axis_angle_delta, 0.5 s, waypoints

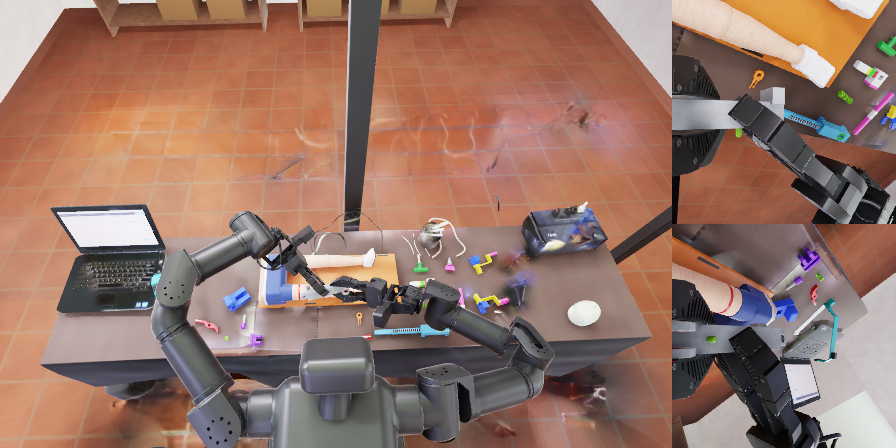R 384 -18 210, 31 88 -36, 58 12 80, 26. L 375 22 217, -38 -58 -72, -78 -22 59, 27. Camera -82 -1 1339, 53 -2 -84, -4 -100 0

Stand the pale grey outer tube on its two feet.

right position: 0.0 0.0 0.0; rotation: 0.27 0.15 -0.95 0.1; gripper: 1.5
left position: 0.0 0.0 0.0; gripper: 4.0
